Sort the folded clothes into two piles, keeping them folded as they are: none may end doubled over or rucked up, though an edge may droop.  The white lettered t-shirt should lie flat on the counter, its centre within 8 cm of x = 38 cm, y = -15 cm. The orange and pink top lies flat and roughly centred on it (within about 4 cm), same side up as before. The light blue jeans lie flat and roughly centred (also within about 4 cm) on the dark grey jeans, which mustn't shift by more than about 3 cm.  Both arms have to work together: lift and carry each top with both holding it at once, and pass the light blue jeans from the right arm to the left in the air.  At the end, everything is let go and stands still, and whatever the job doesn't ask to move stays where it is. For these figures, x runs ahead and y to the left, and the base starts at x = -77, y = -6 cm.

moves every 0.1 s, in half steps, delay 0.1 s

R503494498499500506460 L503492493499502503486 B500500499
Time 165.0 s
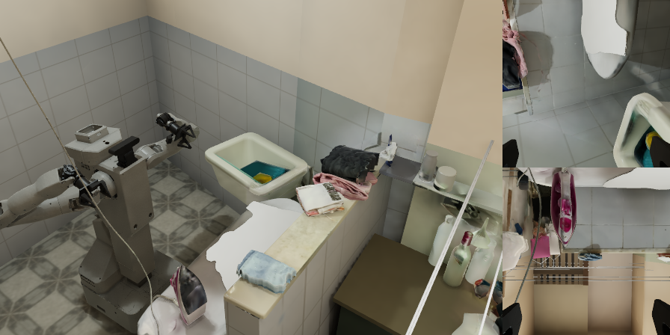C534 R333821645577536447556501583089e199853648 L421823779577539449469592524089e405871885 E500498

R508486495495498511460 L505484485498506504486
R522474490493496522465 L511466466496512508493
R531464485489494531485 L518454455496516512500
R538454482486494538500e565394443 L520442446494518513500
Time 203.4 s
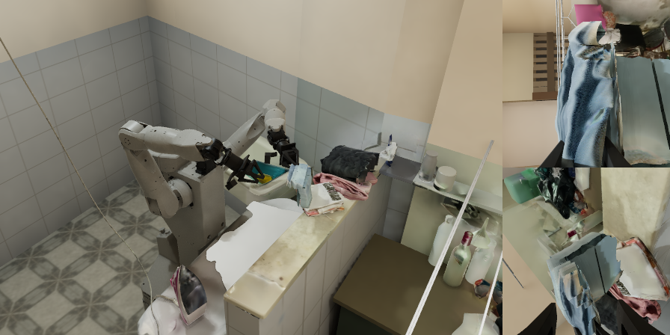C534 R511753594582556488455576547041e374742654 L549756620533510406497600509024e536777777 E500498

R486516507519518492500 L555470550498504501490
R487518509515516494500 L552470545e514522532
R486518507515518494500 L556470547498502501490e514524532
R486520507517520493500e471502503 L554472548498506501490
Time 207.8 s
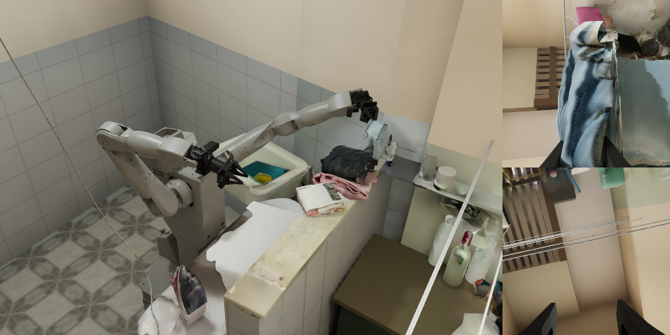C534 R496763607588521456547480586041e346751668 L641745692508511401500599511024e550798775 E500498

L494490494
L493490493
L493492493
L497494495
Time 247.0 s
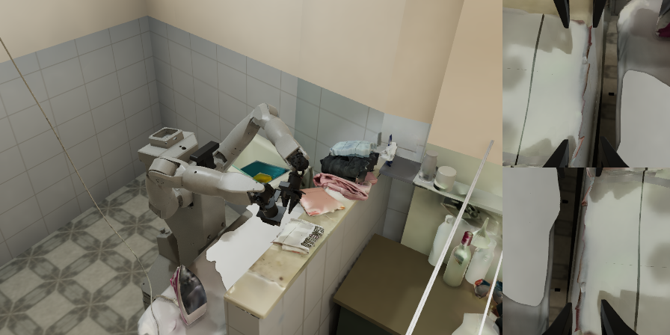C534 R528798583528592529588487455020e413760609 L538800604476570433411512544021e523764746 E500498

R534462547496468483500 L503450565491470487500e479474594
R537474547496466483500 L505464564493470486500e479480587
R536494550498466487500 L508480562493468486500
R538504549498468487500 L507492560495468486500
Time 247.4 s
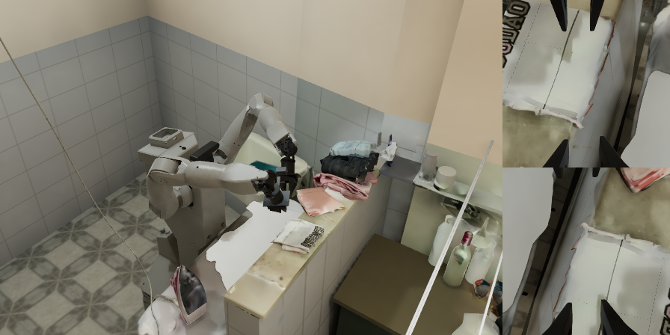C534 R535790593532589532594474477020e416760610 L540792615499566425406524523021e518759762 E500498

R540506552500466486500 L503494558497470485500
R540506555500466486500 L502490557496470483500
R537506555501468487500 L505492554497470485500
R534506547502472489500 L504494548499474488500
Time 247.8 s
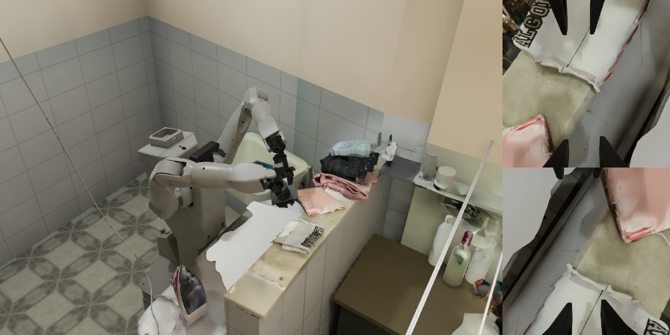C534 R541791602532587538594466497020e420761609 L541792625520564426406534503021e513756772 E500498

R526502535502478492500 L502494535499480491500
R522502529503484493500 L502494528499484491500
R518500526503486493500 L504494524500486493500
R516498523503488493500 L505496521501488494500
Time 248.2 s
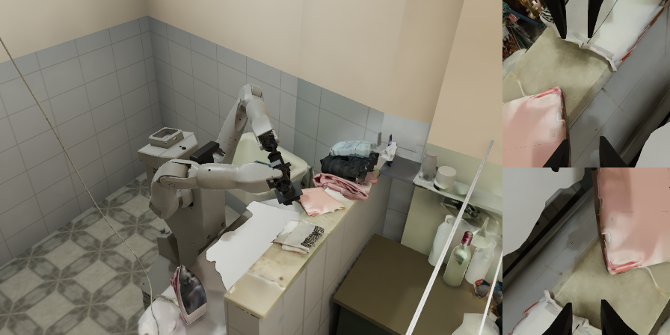C534 R547792610531584544591460513020e425763608 L542792633537561430410541487021e506753778 E500498

R513500520501490494500 L504494517499490496500
R511498517502490496500 L502496513499492496500
R509498513501492497500 L502496511501494497500
R509498513501494497500 L502496511501494497500
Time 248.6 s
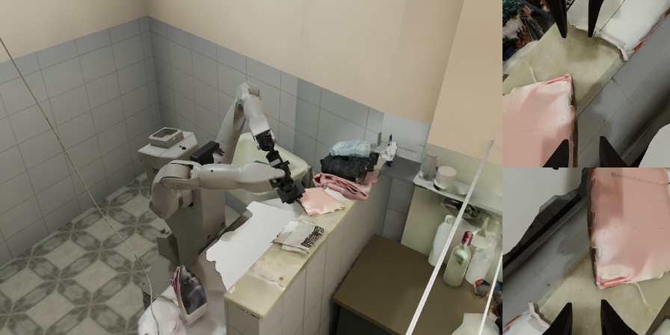C534 R549792613531583547588457518020e427764608 L543793636543560433412543482021e503752780 E500498

R507500514501492497500 L502496511499492496500
R508498516501492497500 L503496512499492496500
R507498510 L500496507
R503498505 L499494503
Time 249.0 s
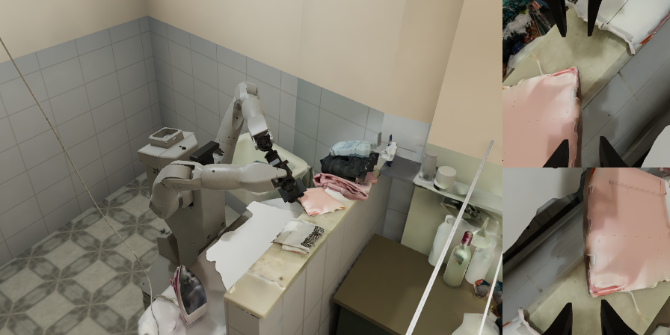C534 R550793615530582548587455522020e428765608 L543793638548559435414546478021e501751780 E500498

R501496504 L503494501
R501496504 L503496501
R501496504 L503494501
R499496503 L502494499
L502494499
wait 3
R509514503 L509514503
R517530508 L519530507
R527552508 L531550513
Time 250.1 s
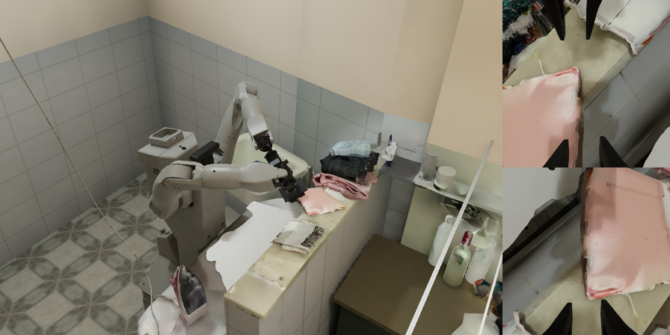C534 R551793616531582548586455522020e429765608 L543793638548558435414546477021e501751780 E500498

R531570510 L536564517
R527564508 L532556515e549526512
R523552509 L527546511e551528511
R522540507 L523538509
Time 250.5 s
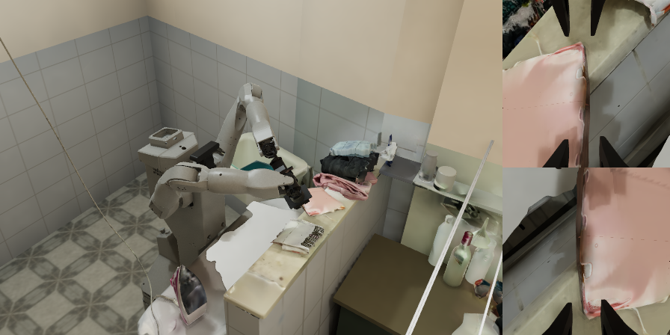C534 R557803618531582549586454522020e433767608 L550803641549558435415547477021e506754782 E500498

R519532507 L521532510
R516528506501500502500 L516526506
R511520502 L511514502e526516506
R512516499 L511510502e529518507
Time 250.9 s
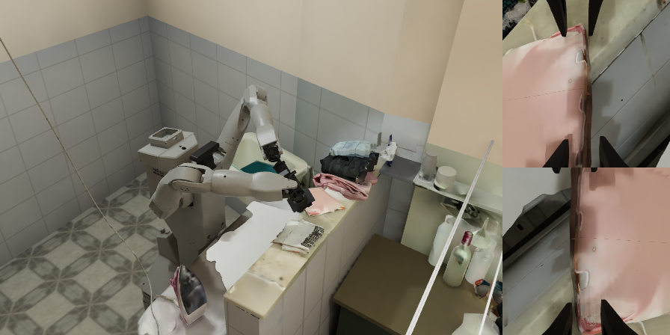C534 R560809619531582549586454522020e436768609 L553810642549558435414546477021e512757783 E500498

R513512501 L513512505
R514510503 L512512507
R513510501e510510493 L509508503
R512508499e509510492 L509508503
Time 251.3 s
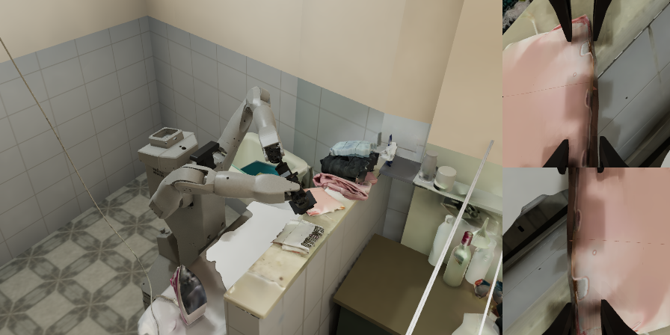C534 R562813620530582549586455523020e438770609 L556812642549558435414546477021e516760784 E500498

R510508500 L509508503
R509508499 L509508503e521514505
R506508498 L504506502e518512505
R505506497 L504508502
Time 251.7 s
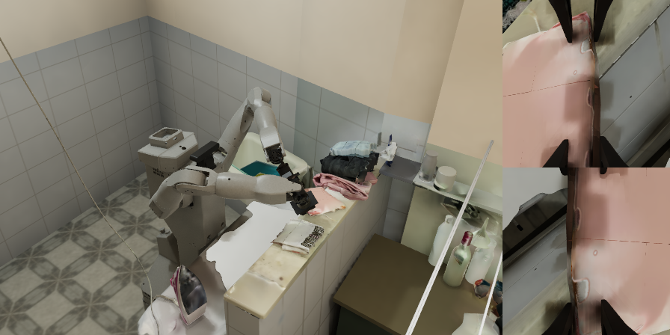C534 R564813621530582549586455524020e440771608 L558813643549558435414546477021e517761784 E500498

R502504496
R502504496
R502504496
R502504496
R503502498
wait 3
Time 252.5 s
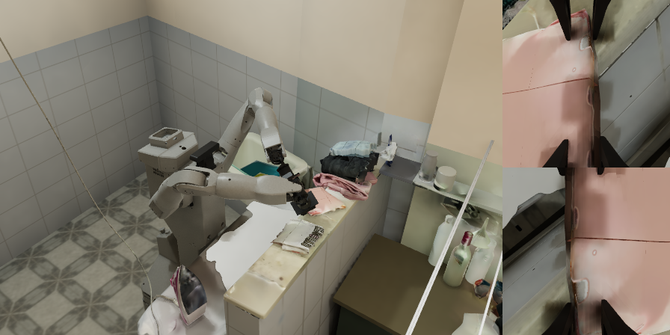C534 R564814621530582550586454523020e440771608 L558814643549558435414546477021e519763785 E500498

hold
R499500498500500500480 L498498501501500502479
R499500498500500500480 L498498501501500502479
R501500497500502500486 L498498501501502502490
R503498498500502500488 L497496499501502502491
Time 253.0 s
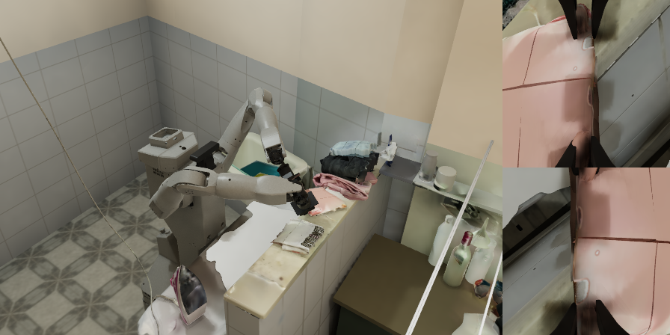C534 R564814621530582549586455524013e440771608 L558814643549558435415546477009e519763785 E500498

R503496498500502500488 L497496499501500502491
R502496499500502500489 L497496499
hold
hold
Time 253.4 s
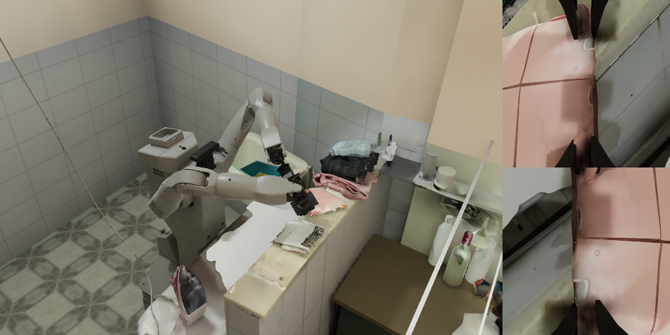C534 R564814621529582549586455524012e440771608 L558814643549559435414546477009e519763785 E500498

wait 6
R502490499 L500492500
R504482499 L501484502
R509460503 L509462503
R517436503 L518438505
R531404503 L532410508
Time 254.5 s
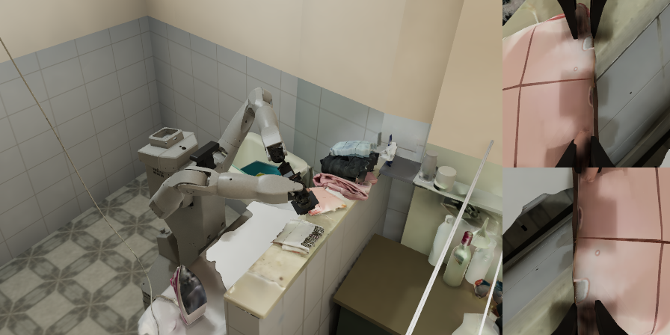C534 R564814621527583549587457524012e441772608 L558813643547561436413545478009e518762785 E500498

R541390506 L540394509
R549384508501504494490 L550388510495502496491
R554388512501506494490 L555390513496504498491
R561392514503510493490 L563396515497508499491e483484500
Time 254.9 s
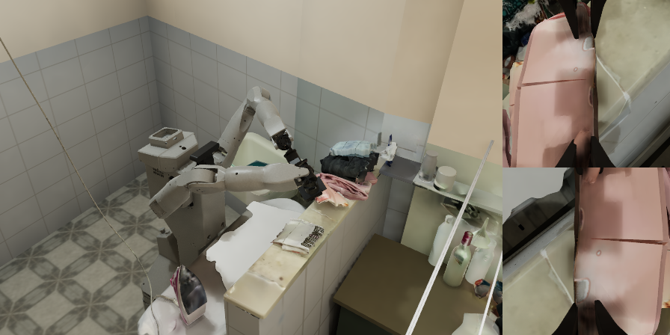C534 R571794623527583548588458524011e453775615 L566794645547560436414546479009e516761786 E500498

R563396515501512494490 L569400516497510499491e485464496
R549406494501520494490 L556408493498516497491
R527412469499524496490 L543414471498522497491
R498424441501528494490 L517434443497528499491
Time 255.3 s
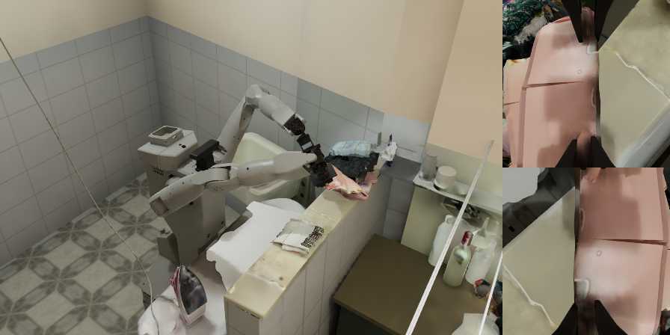C534 R581781625531583546589457517011e468780623 L577779648543560433412546485009e515757786 E500498

R479430430500528493490 L500452428499528498491
R470440426501528494490 L490462425499528498491
R470452426501526494490 L489472423499526498491
R472460427502524492490 L492478423499524498491
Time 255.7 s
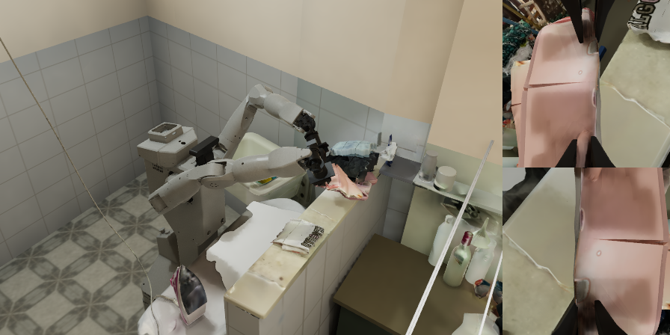C534 R579773614538584539591458501011e464773621 L579770637530560426411545501009e519753776 E500498

R472464427501524494490 L492480423499524498491
R471470425501524494490 L490484420498524497491
R472472427501522494490e463476484 L488490419498522497491
R471474425500522493490 L486494418499522498491
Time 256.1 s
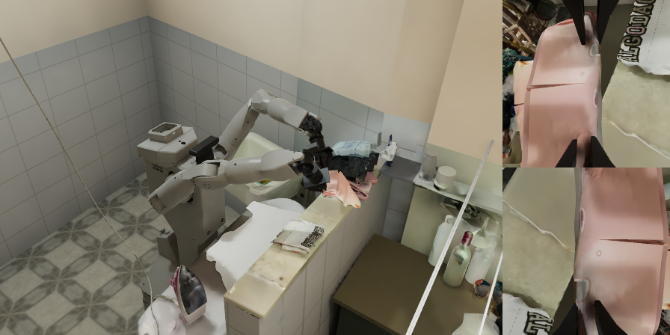C534 R574771598545583532589458485011e457770616 L578767621517559421412546515009e522754761 E500498

R480472453500514493490 L490494446499514498491
R481472455500512493490 L491494448499514498491e516516448
R479476447501516494490 L489488437499518498491
R476478432501520494490 L489486423497522499491
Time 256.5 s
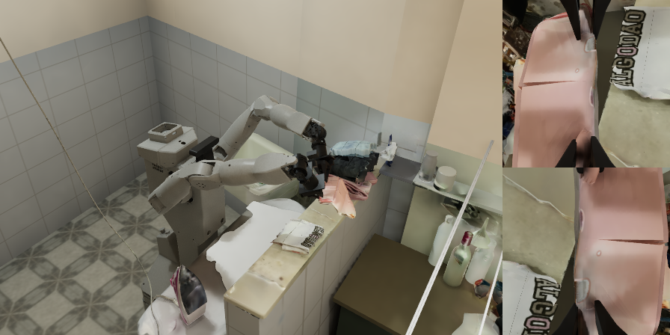C534 R569770587549583526587457476011e452768613 L576767610509560420414545525009e525757749 E500498

R482478452501514494490 L490500442501514497491
R482480452501512494490 L489500440499514496491
R479478444501516494490 L490492435498518497491
R476476432501520494490 L490484425496520498491
